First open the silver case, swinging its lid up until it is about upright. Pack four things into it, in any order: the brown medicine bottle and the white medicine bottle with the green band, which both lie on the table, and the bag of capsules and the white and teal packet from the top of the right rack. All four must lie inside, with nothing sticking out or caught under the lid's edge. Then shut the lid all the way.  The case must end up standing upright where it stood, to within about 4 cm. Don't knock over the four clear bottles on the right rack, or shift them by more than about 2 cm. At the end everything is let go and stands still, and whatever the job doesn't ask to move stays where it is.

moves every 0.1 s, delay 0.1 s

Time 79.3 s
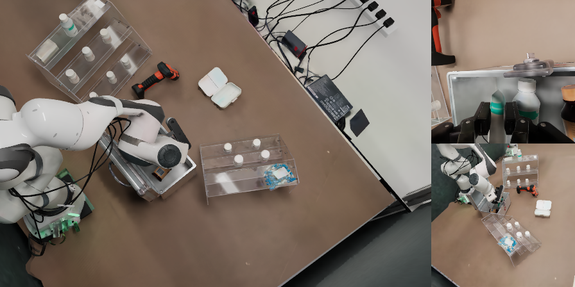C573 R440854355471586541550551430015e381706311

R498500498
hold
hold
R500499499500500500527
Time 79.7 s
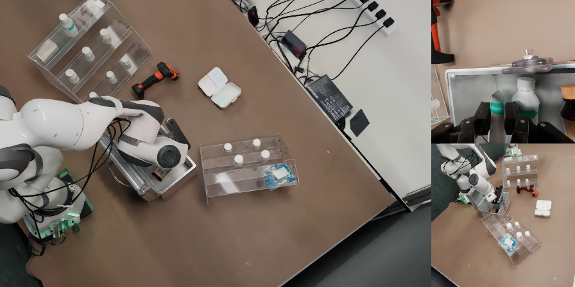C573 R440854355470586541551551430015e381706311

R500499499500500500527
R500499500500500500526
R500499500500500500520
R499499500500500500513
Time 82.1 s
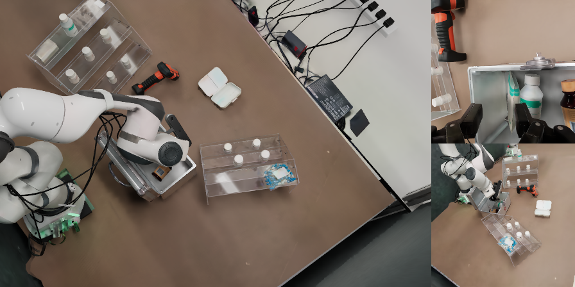C573 R441841354469586541552551432042e369706317

R510432493498503500500
R510434492498503500500
R523446485499506500500
R536457478500508499500
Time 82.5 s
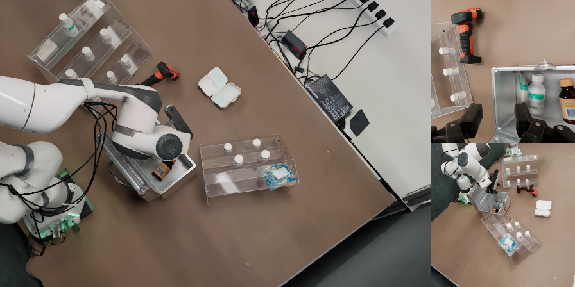C573 R444821353472586542553551432042e357707323

R554473471501512498521
R567484465503515498521
R576491462504516498519
R583496462506517498512
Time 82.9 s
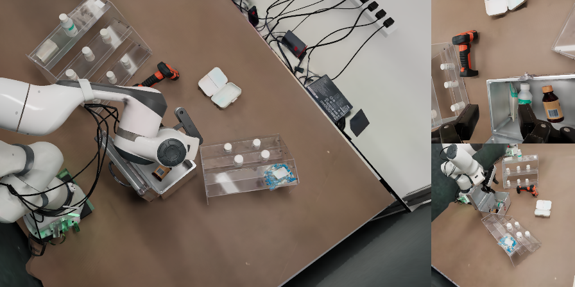C573 R458811347482587545550548428054e359707321

R586498462506517498505
R587499463507517498500
R588499463507517498500
R588499462506517498500
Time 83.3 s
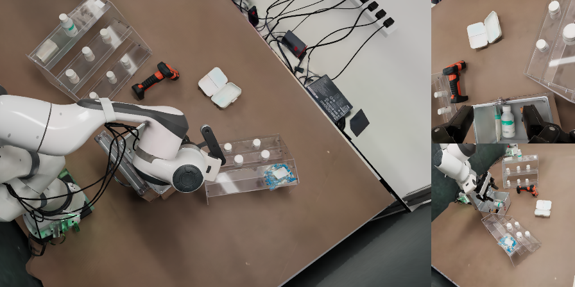C573 R480809337494585552542549424062e372705312

R588500462506517497500
R589500461506517497500
R589501460507517497500
R589502459507517497500
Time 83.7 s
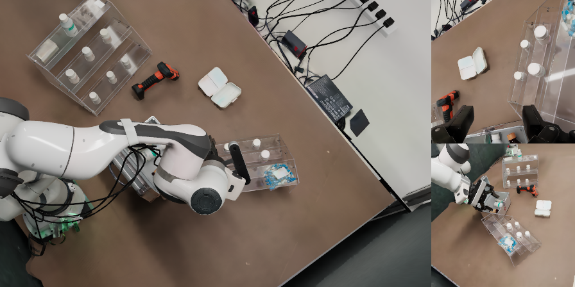C573 R503806329508582556534551421062e385707301

R589503458507518497500
R589504457507518497500
R589505457507518497500
R589506457507518497500
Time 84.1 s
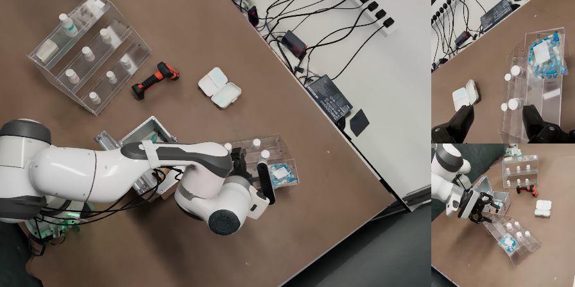C573 R526803320522578559525554420062e397712290

R582511461506516497500
R576516464506515498500
R555527474504512500500
R538536481503509501500
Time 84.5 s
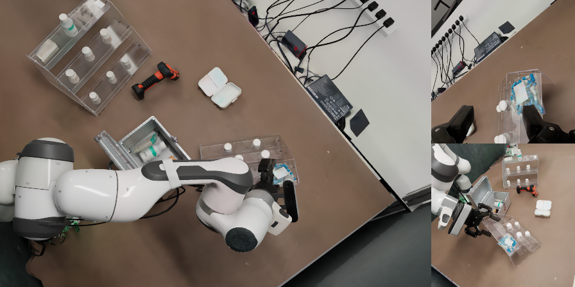C573 R547801312534572560519557420062e408719283

R522544487501506502500
R514546490500505503500
R510547491500504503500
R507548490499504502500
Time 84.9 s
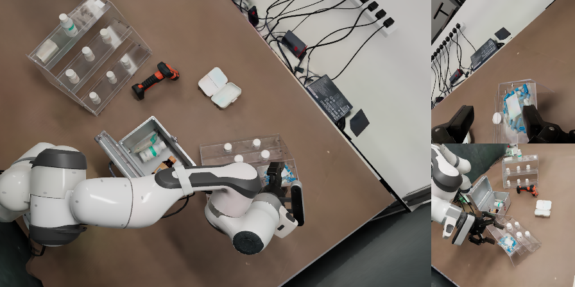C573 R552809313536571561516559421062e413724280

R505550490499503502500
R503551490498503501500
R502551490499503501500
R501551491499503501500
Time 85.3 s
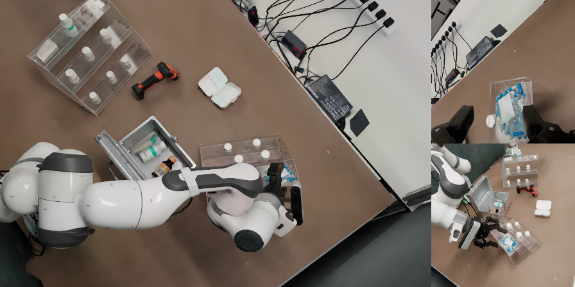C573 R553817314536571560515560421062e417727279

R501541491
R502531490
R502522489
R502518488
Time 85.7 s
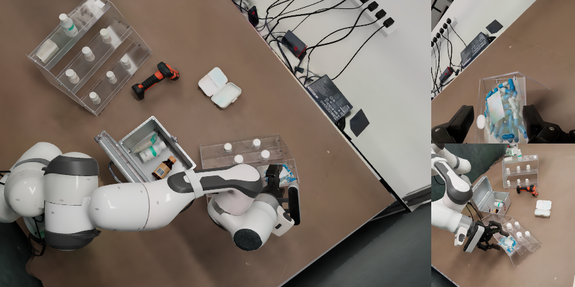C573 R553825315536571560515559421062e419729278

R502517488
R502517488
R501516489
R500512492
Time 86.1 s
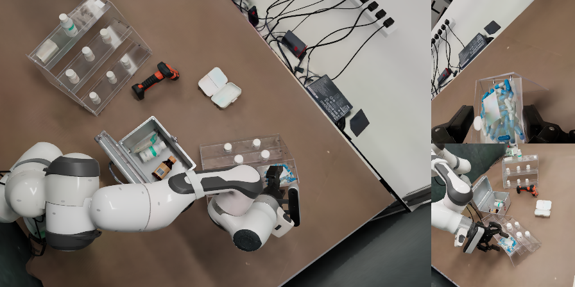C573 R554827314537571559514559420062e419730278

R500507495
R500501498
R500498500
R500497501
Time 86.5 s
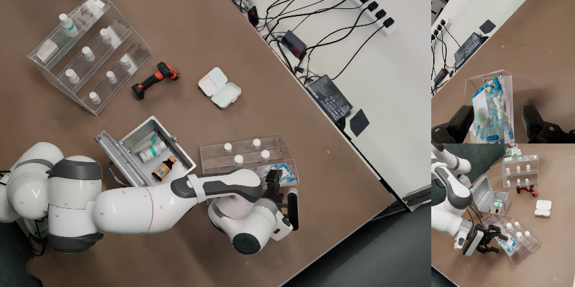C573 R553830312537572559512559420062e420731277

R500497501
R500497501
R500497501
R500497501
R500497501
R500497501
R500498501
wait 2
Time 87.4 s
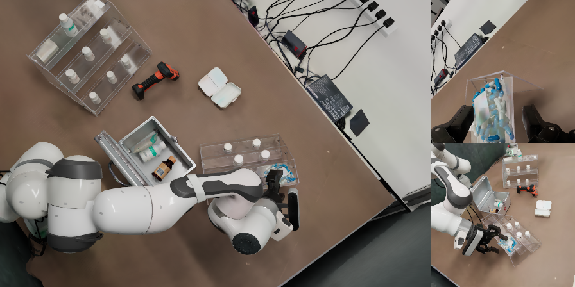C573 R554829312538572559512559420062e420731277

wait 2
R499500504
R498500508500499501500
R498500511
R497500513
R497499513
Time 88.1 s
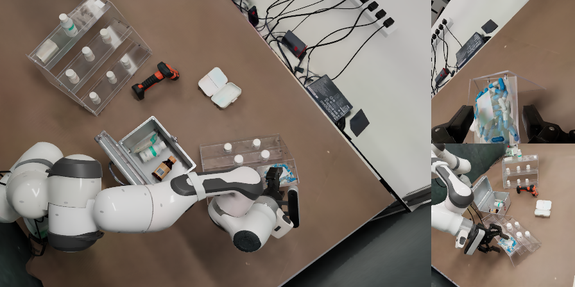C573 R554829314537572559513559420062e420731278

R496499512
R496499511500500501500
R496499510
R496497507503501502500
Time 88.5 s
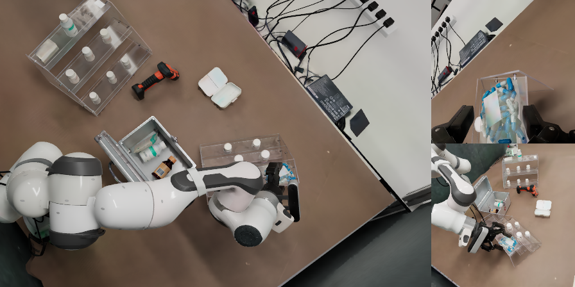C573 R553828318536571560515559421062e420731279

R495494507505501502500
R495489505512501503500
R495484503518500504500
R495481502523499505500
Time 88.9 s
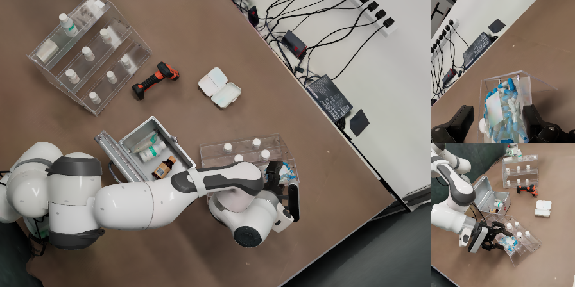C573 R553826319536568563513564424062e420731278

R498480501525499504500
R501481504527499504500
R503482506528498503500
R504482508529498503500
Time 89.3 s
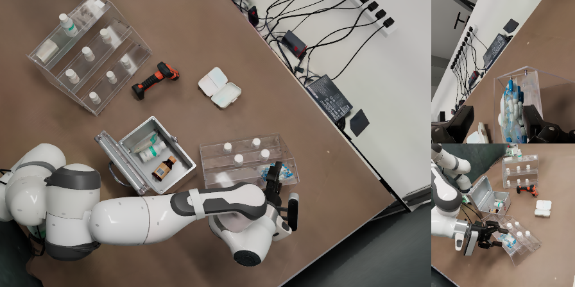C573 R551820318534555577508579440062e419733272

R505483507529499503500
R505485508528499503500
R505486508527499502500
R504491508521499502500
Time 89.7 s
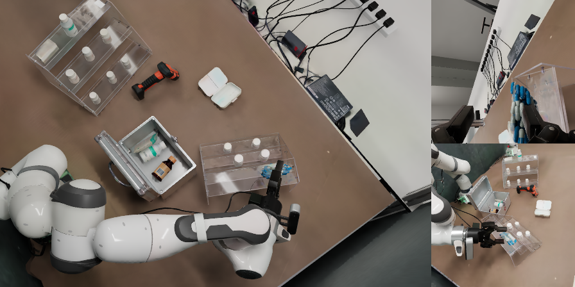C573 R551815321531534588505592462062e421739265

R504496508516499501500
R503504506508499500500
R501511506502499499500
R500517505493499498494
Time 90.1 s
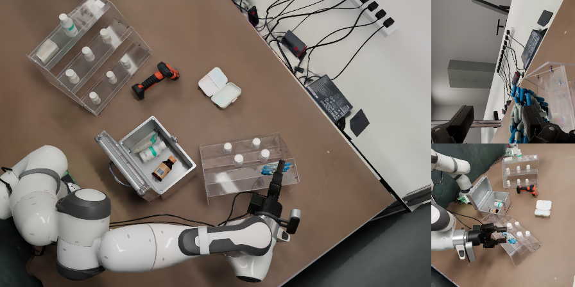C573 R552814322531523592503597474062e422744261

R500522504487499497494
R499522503486499498495
R496522502481499499500
R493523500477499499500
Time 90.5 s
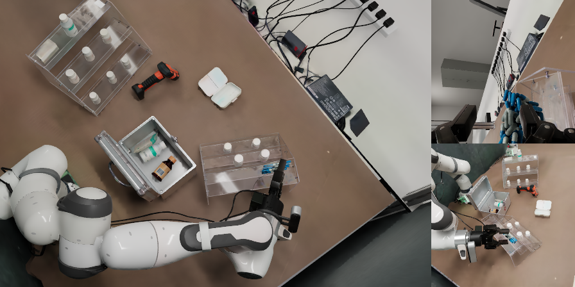C573 R553817323533528590507594468056e423744263

R491520499480499500500
R491518496477499499490
R490518493475499499490
R490519492472499498492
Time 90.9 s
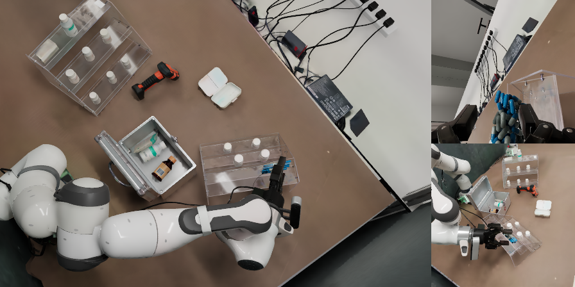C573 R554820324534542584510587452050e423739268

R490518493471500499500
R490515494475500499500
R490512493478501500500
R490510490485501502460
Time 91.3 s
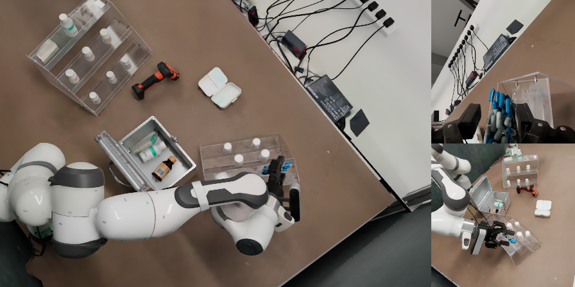C573 R554823324535559573515573433045e421734274

R491509488490502503460
R492509488494502503460
R492509491496502504464
R493509495497501504470
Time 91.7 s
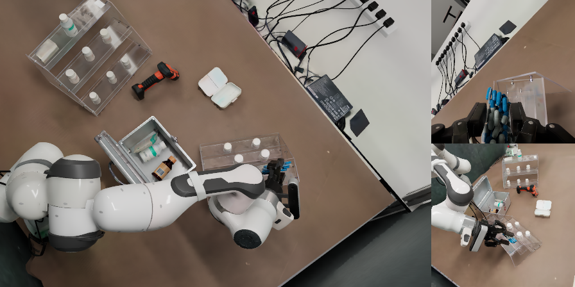C573 R553824323536564568515567428026e420731277

R492509496497501504477
R493508497497501504478
R493507497497501503478
R494506497498501502478
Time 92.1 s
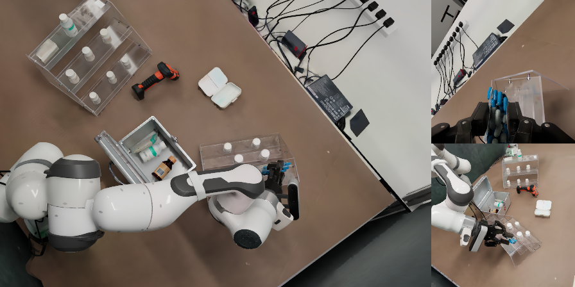C573 R553824322536565567514567427022e420731277

R495506498
R496506498
R498505498
R498505499
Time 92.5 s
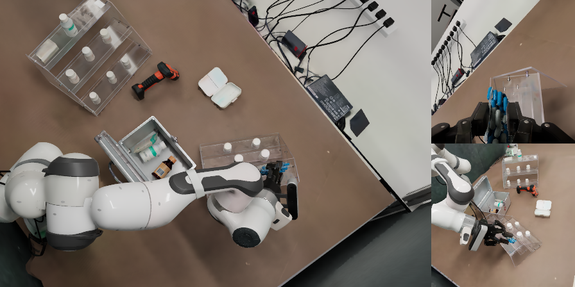C573 R552824322536567566513566426022e419730278

R499505499
R499505499
R500498495
R500492491
R500476489
R500460488
R500444490
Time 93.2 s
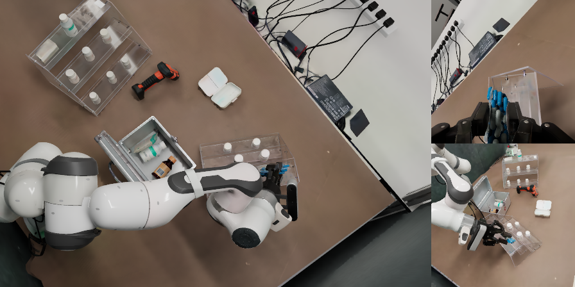C573 R551823320535568564512565425022e418728278

R501432493
R501427495
R501428496502498499490
R487442501502492498490
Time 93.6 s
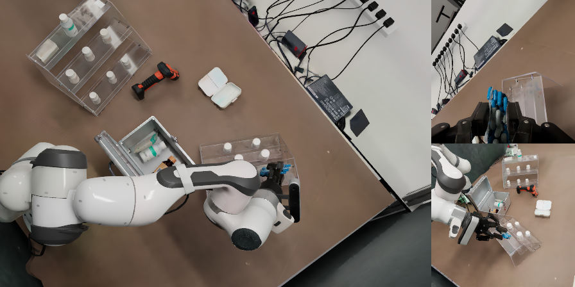C573 R550808317535569563511564424022e413723281

R474457506501487497490
R456475512500480496490
R442488517499474495490
R432494521498471493490
